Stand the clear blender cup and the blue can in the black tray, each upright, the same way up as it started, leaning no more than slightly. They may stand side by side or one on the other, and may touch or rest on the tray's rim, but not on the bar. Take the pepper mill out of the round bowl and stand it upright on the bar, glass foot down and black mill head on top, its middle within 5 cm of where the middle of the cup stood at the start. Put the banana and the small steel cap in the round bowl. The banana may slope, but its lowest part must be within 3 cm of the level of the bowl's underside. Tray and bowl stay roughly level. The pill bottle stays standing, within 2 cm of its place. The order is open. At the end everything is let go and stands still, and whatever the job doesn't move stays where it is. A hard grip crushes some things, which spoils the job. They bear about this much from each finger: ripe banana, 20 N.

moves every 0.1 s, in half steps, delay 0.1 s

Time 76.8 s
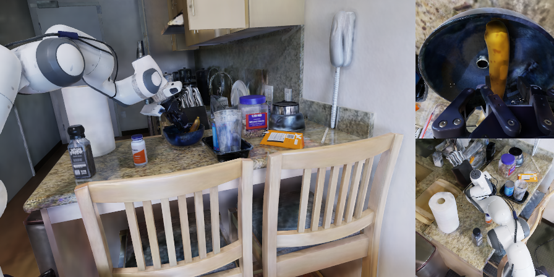C516 R469576535537590524437505577045e402498409

R493482494
R487464488
R478434483
R470410478
R466390473
R463380467494500502500
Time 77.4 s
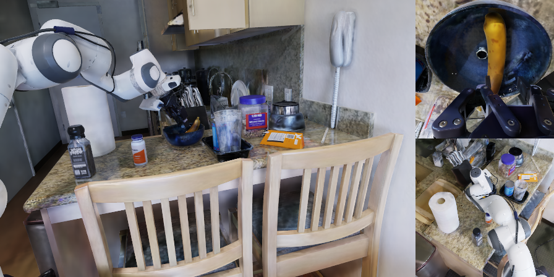C516 R468565535538589526437504577045e401495407

R467394470493500503500
R473410474493498503500
R480446482493498503500
R487474490494498502500
R489492494494498502500
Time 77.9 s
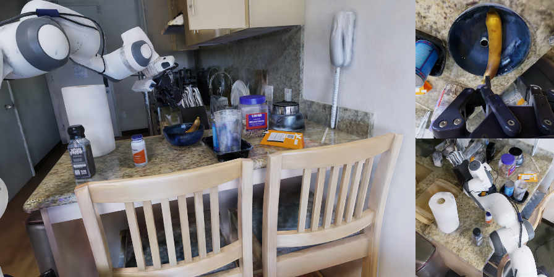C516 R465550531538589526438504578045e399489402

R490500495494496502500
R490500495494496502500
R490500495494496502500
R490498497494498502500
R492496501
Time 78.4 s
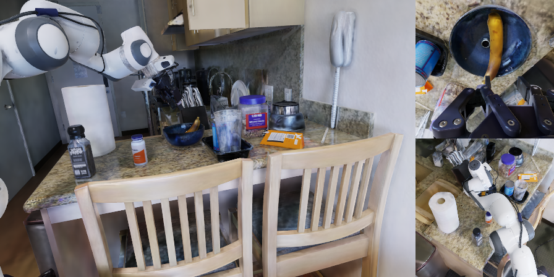C516 R465550530537590524437506577045e398489402

R493494503
R496498506
R500502504
R501504504
R501504504
